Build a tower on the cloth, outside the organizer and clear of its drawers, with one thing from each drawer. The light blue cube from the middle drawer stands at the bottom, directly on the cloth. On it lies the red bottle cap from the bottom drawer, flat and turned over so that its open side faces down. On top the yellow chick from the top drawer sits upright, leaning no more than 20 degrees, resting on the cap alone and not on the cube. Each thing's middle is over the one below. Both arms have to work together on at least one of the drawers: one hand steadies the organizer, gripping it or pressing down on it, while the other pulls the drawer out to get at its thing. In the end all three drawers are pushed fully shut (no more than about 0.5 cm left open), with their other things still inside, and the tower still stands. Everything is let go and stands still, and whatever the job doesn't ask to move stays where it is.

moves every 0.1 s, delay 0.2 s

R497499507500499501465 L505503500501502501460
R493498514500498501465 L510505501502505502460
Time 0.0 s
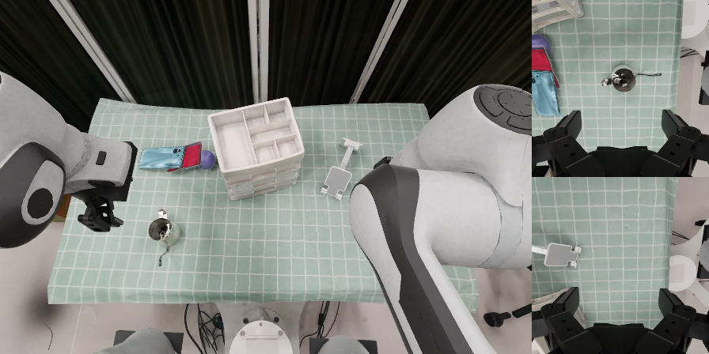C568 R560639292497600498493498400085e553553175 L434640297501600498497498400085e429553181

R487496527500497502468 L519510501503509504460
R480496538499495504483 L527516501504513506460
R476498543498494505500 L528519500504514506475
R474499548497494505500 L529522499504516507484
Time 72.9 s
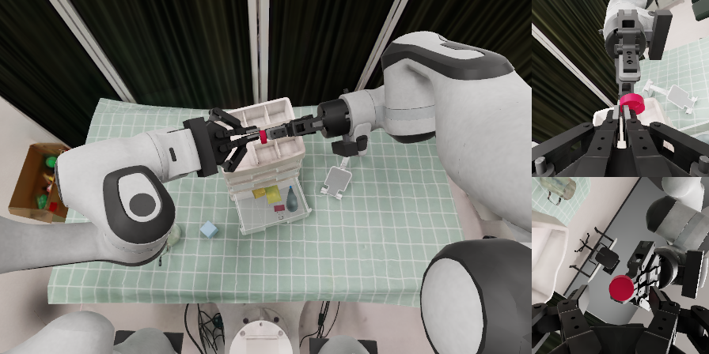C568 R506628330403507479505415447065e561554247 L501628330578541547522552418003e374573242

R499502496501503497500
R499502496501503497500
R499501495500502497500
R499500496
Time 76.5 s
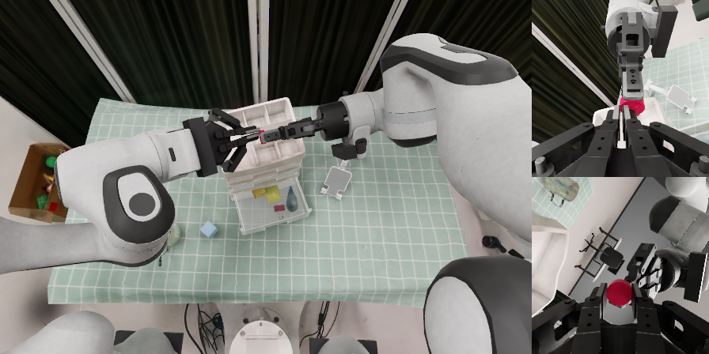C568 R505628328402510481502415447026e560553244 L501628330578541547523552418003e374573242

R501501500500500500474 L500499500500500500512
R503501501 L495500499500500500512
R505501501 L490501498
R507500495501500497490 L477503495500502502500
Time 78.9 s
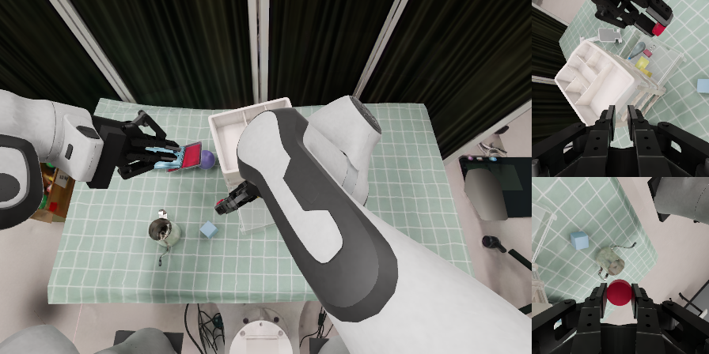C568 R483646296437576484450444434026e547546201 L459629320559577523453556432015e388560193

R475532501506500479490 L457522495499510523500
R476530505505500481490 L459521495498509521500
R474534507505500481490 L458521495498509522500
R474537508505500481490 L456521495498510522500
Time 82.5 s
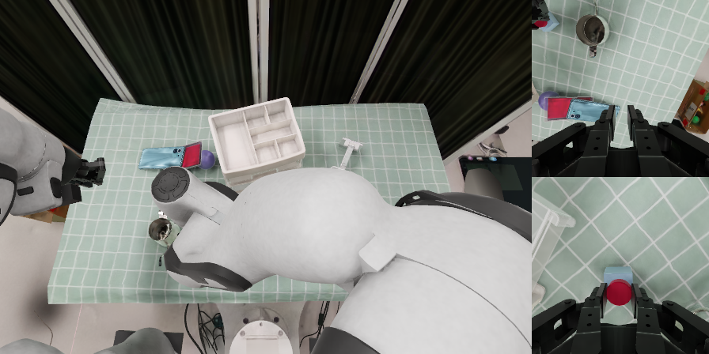C568 R465699297500600500431500428026e536557249 L414644310496599516404500474015e400557184

L500498502
hold
hold
hold
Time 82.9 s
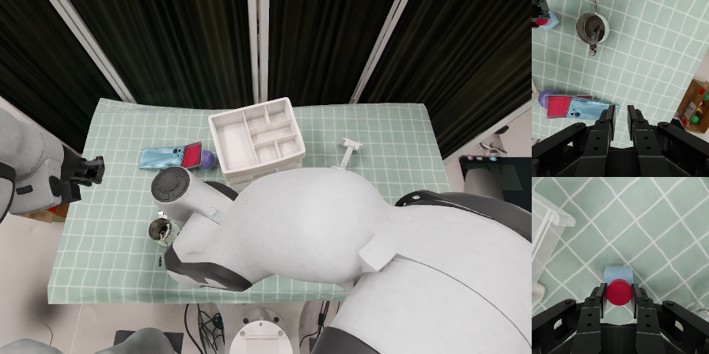C568 R465699297500600500431500428026e536558249 L413643311496599517404500473015e400557184

hold
R500501500
R500502500
R500503500
R500505500
R500505500
R499504500e493500497
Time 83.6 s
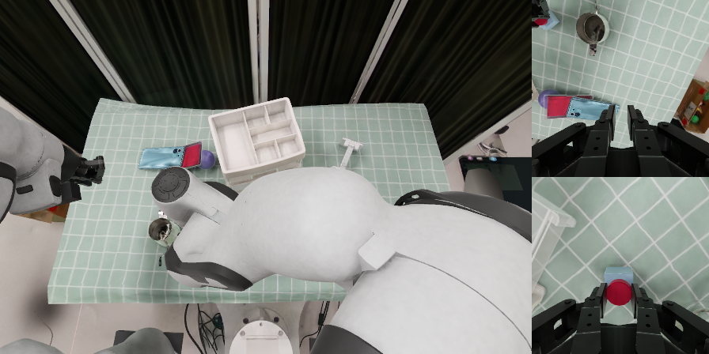C568 R465699297500600500431500428026e536558250 L414643311495599516404500473015e400557184

R499502500e494500496
hold
R498498498500501501529
R498497498499501501529
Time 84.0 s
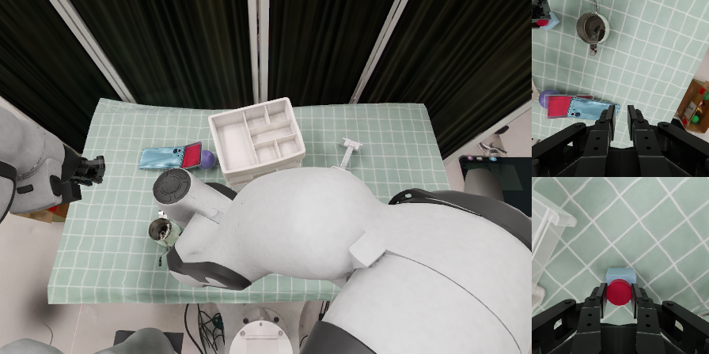C568 R465701297501600500431501427026e534558250 L414643311495599516404500473015e400557184

R500498498499501501529
R501498499499500500520
R501498499500499500507
R501498499
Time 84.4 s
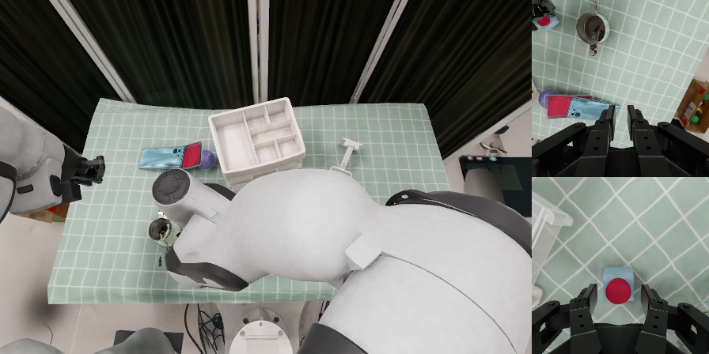C568 R464701297500600500430500428051e534558250 L414643311495599516404500473015e400557184

R501493499
R501488500
R502473500
R503460500
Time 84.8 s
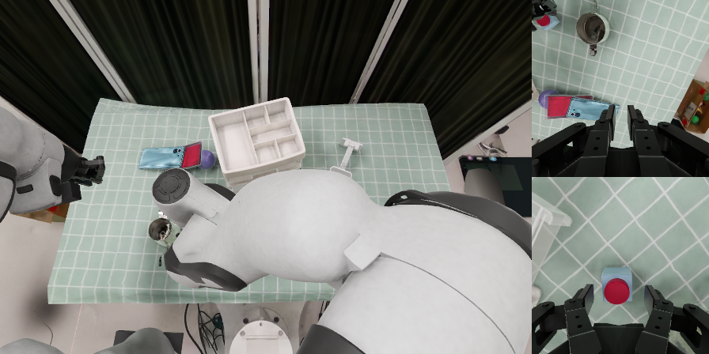C568 R464701297500600499431499428055e534558249 L414643311496599516404500473015e400557184

R504464498
R507458498
R509456497
R511453497
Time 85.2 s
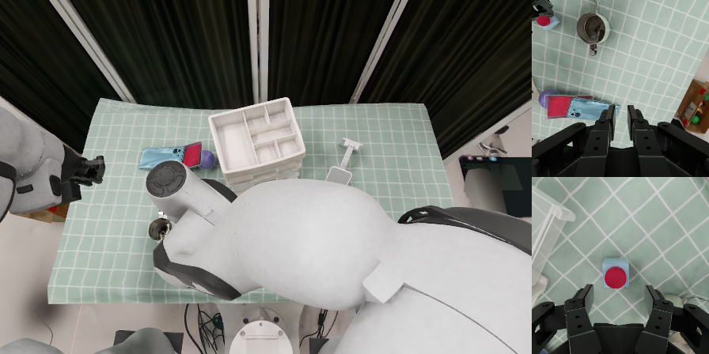C568 R462692297498600500431498428055e535555244 L414643311496599516404500473015e400557184

R515450498
R519449499
R521449499
R519464499
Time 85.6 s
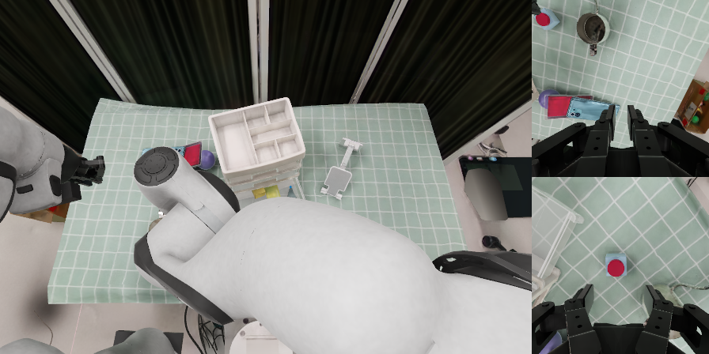C568 R463679297498600500431498428055e538550234 L414643311496599516404500473015e400557184

R526468499 L504501497
R532472499 L508502495500501501500
R540471500 L513504492
R549473502500501497500 L522507486499500502500
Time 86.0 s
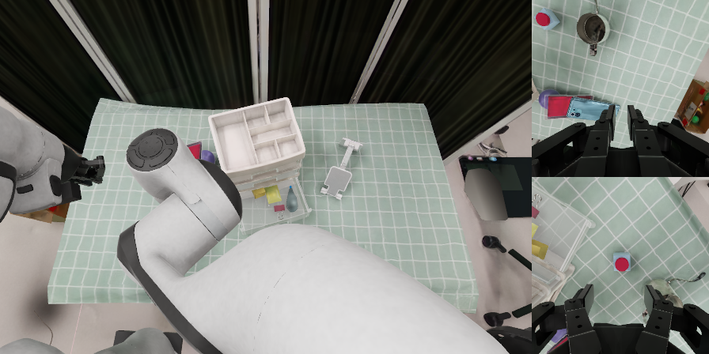C568 R467667298498600500431498427055e541547223 L414643311496599516404500473015e400557184

R555476502500501497500 L531510479
R558480502501501497500 L537512475499500503500
R546487499501501497500 L530510478
R546490500500501497500e511499474 L532510475499500501500
